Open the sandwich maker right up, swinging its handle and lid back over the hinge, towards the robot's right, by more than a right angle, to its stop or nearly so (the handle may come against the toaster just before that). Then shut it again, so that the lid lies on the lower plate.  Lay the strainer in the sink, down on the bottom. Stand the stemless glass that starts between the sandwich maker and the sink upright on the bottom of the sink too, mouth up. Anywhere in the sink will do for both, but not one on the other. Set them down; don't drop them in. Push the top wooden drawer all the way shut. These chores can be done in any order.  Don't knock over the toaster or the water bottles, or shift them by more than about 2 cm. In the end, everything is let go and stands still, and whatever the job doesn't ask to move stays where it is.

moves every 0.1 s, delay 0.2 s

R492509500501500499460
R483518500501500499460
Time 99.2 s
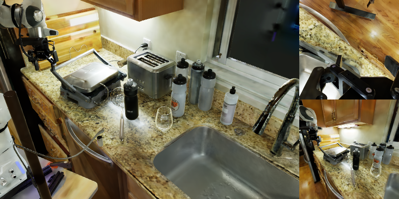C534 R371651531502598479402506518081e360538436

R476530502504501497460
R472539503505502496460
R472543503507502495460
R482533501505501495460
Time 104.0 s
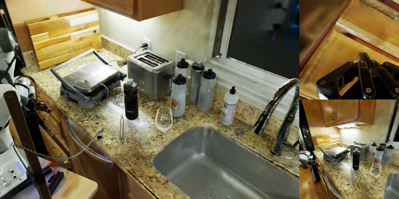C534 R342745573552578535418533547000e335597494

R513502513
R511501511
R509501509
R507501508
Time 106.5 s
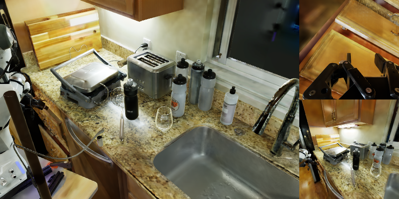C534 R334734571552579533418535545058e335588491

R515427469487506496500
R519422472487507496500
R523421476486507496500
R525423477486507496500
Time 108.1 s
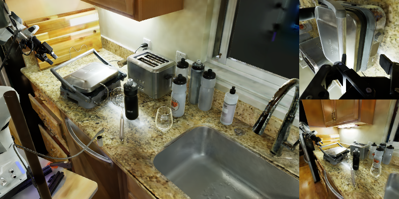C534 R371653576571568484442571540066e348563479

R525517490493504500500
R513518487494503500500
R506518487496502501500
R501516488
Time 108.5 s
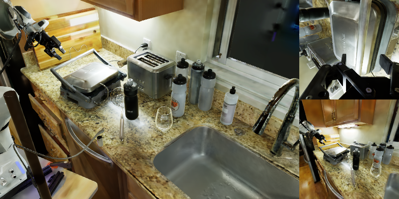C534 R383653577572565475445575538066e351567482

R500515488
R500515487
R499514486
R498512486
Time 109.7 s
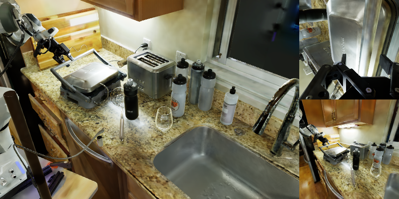C534 R391661575570566473445574537066e353568483

R489500489
R491499490
R493498492
R497499495
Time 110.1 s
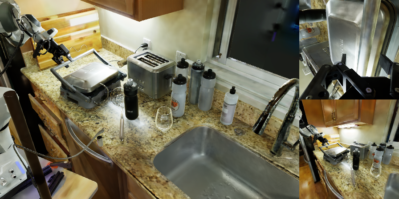C534 R389661573571566474444575536066e353567483

R500500498
hold
R502501502
R502501502
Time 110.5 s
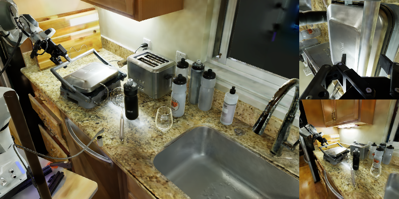C534 R388661572571566474444574537066e353566481

R501501502
R501501502
R501501502
R501501502
R501501502
R501501502
R501501502500500500460
R501501502500500500460
R500501502500500500460
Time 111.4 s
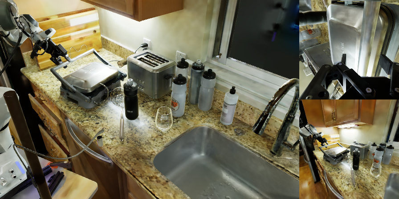C534 R388661572571566474444574537063e353565481

R500501502499500500460
R500501502499500500460
R500501502499500500466
R500500502499500500476
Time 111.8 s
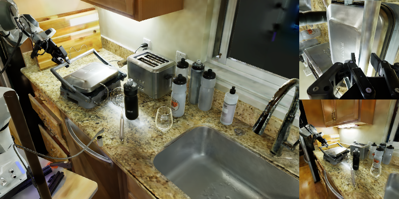C534 R388661572571566474444574537022e353566481

R499501502500500500478
R499501502500500500478
R499501502500500500478
R499501502
R499501502
R499501502
R499501502
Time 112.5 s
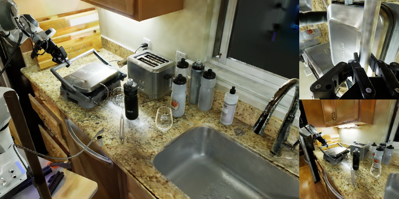C534 R388661572571566474445575537021e353566481

R502492500502499503490
R506482498504499506490
R513467493508499512490
R521452488511499517490
R533436480515498521490
R532439481513497516490
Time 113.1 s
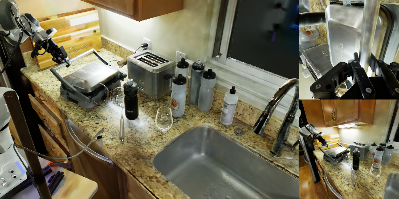C534 R388660572565571474440569540021e355562478

R539434476515497516490
R546434472516496516490
R541446476513496511490
R548443471514497512490
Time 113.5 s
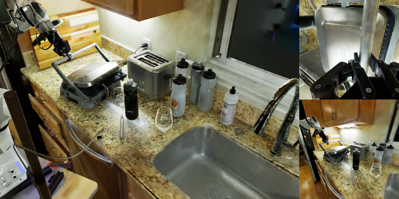C534 R395646567546587484427548549021e362550464

R555445467515497514490
R548455471512497510490
R555454466514497512490
R556460466514498511490
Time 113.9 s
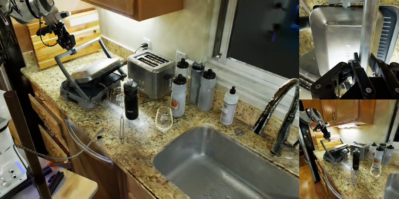C534 R403636561531595494421530553021e365543451

R558464465515498512490
R559467464514498511490
R560473464514499511490
R559478464514499511490
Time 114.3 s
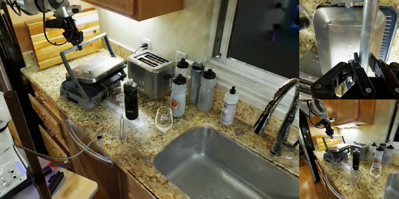C534 R413629555518598503418513555021e366540441

R556482466514499511490
R555488466515499511490
R554492467515500511490
R552495468514500511490
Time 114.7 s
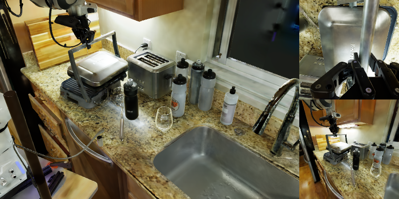C534 R428623545500599515417492555021e369538433

R551499469514500511490
R549503470514500512490
R546505472513500513490
R545509473512500513490
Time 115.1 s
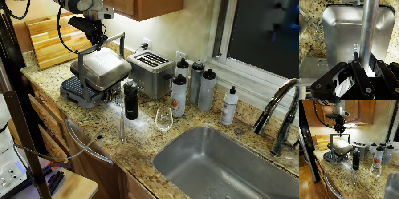C534 R441623536486595527420473554021e372538431

R543511474511500514490
R541513475511499514490
R539515476510499514490
R535516479509499513490
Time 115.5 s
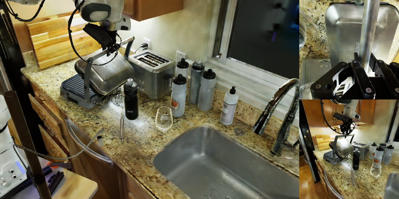C534 R453626528473588538426455550021e377540434

R530515482508499511490
R523511487507499509490
R517509491506499508490
R512506494506499507490
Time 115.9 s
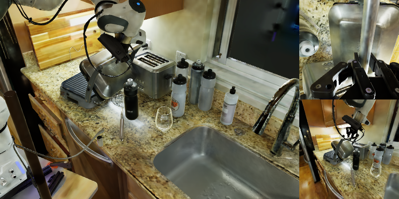C534 R462631523464582544431445547021e383543439

R512506494505500506490
R513507494505500505490
R514508493505501504490
R515508493504501503490
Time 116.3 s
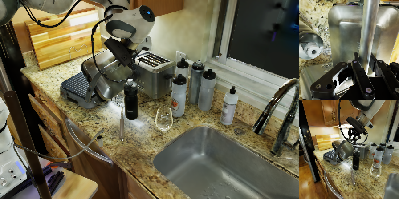C534 R464633521457578546434438543021e388545443

R516509492504502503490
R516509492504502503490
R515508493503502502490
R514507494502502501490
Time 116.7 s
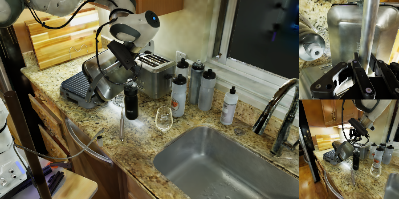C534 R465634521455575548436435541021e390546444

R512506495
R512505495501503499490
R511505496501503499490
R511505496501503499490
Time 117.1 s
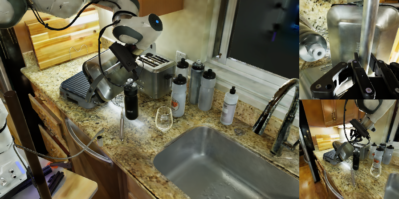C534 R465634520453574548437433540021e392547445

R511505496501503499490
R511505496501503499490
R511505496501503499490
R511505496501503499490
R511505496501503499490
R511505496501503499490
R511505496501503499490
R511504496501503499490
R510504496500503499490
R510504496500503499490
R510504496500503499490
R510504496500503499490
R510504496500503499490
R501496502497503494490
R491488509495503490490
R481482516491503485490
R470475523490503482490
R466473525493504484490
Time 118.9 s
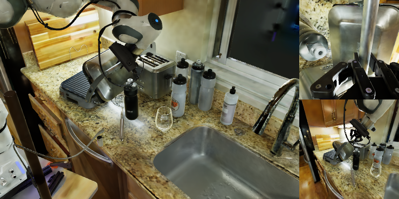C534 R465634521458580543432441544021e388546443

R458472529495503484490
R454473532495503484490
R451474534495503484490
R447477536495503484490
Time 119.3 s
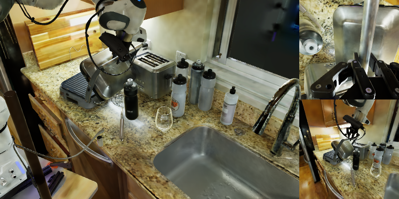C534 R459629525470589535425456549021e381542439

R445480538495503484490
R444483539496502484490
R442488540496502485490
R442492540496502485490
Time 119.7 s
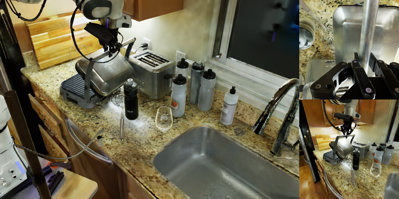C534 R447624533488597523418477553021e373539433

R445496538496502485490
R447501536496502484490
R450505534496502484490
R454508532495501484490
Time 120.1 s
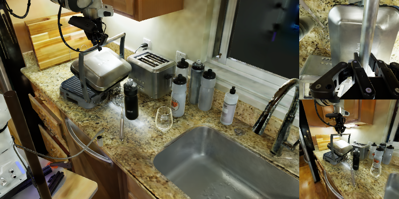C534 R433622542502599514416494554021e369538433

R456512530495501484490
R458515528494501484490
R461517527494502484490
R463520525492502484490
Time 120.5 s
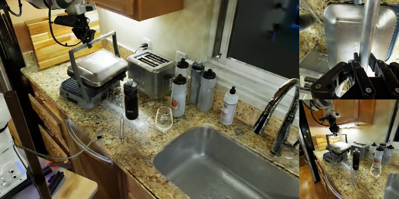C534 R420625551519598507416512553021e366539437

R465522523491502484490
R468523521491502485490
R471525520490502484490
R473526518490502484490
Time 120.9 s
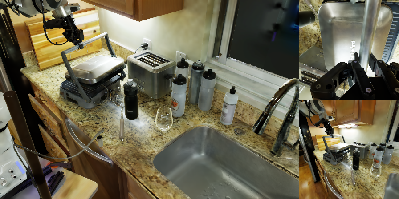C534 R409631558532595500419527551021e365541444

R476526516490503484490
R478528514489503483490
R481528513489503482490
R484525511490503483490
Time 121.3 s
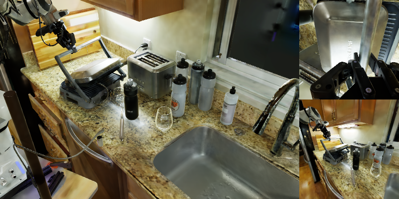C534 R398642566547588490424546547021e363547458

R486527510490503483490
R488525508491503484490
R492520506491503485490
R497511502494503488490
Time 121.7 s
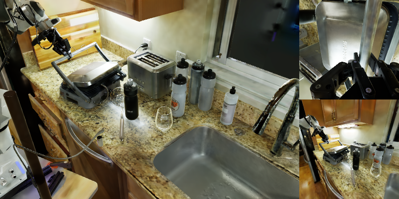C534 R391651570557580483431558542021e360553469

R500505500495503489490
R503500498496502490490
R504496497496502490490
R505494497497502490490
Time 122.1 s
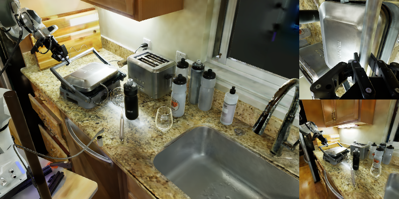C534 R388660572563574478436566539021e357561477

R505494497497502491490
R504496498497501491490
R503499499498501491490
R501502499498500492490
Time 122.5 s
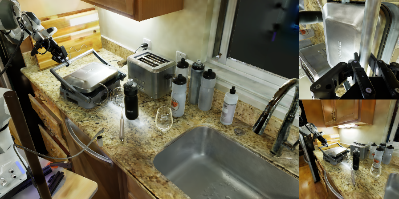C534 R388661572567570475440571537021e356564481

R501503500498500492490
R501503500499500494490
R500503500500500495490
R500503500500500496490
